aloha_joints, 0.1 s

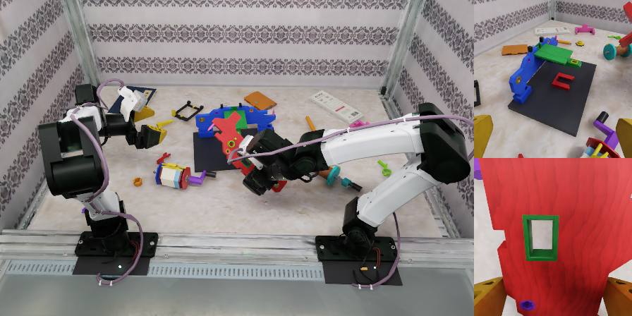R joints 74 65 38 -27 31 5, 163 -59 118, 64 33 -69, 71 -59 37, 70. L joints 17 65 39 -28 70 53, 268 224 189, 48 -83 -29, -87 -50 0, 92. Camera -534 -14 820, 73 2 -69, 2 -100 0
[0.298, 1.130, 0.673, -0.484, 1.223, 0.918, 0.99, 1.294, 1.142, 0.658, -0.465, 0.545, 0.082, 0.75]

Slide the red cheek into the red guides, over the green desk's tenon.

[0.298, 1.130, 0.673, -0.484, 1.223, 0.918, 1.00, 1.302, 1.146, 0.610, -0.275, 0.648, 0.274, 0.30]
